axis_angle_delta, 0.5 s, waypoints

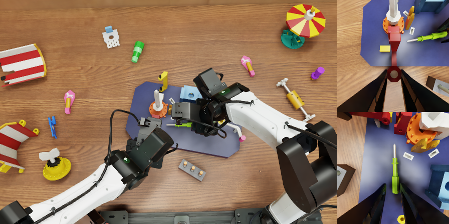R 281 -48 46, 1 31 -95, 100 -5 -1, 29. L 217 88 60, 49 -10 -87, -21 -98 -1, 27. Camera 30 36 886, 33 -1 -94, -2 -100 0

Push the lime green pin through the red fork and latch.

right position: 0.6 0.8 -0.8; rotation: -0.41 -0.87 0.26 2.7; gripper: 2.5
left rotation: 0.73 0.62 -0.30 0.1; gripper: 0.0
